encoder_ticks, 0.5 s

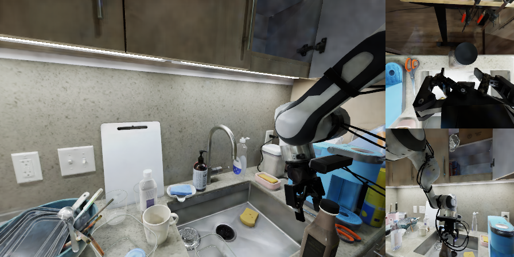R joints 0 21 -7 -121 0 121 -6, 473 -66 147, -37 -1 -93, -1 100 -1, 88. Camera 266 429 488, 89 -41 -21, -41 -91 4
2050,2289,1969,677,2053,3423,1974,88

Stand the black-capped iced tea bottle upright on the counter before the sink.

2049,2168,1966,650,2047,3424,1975,88
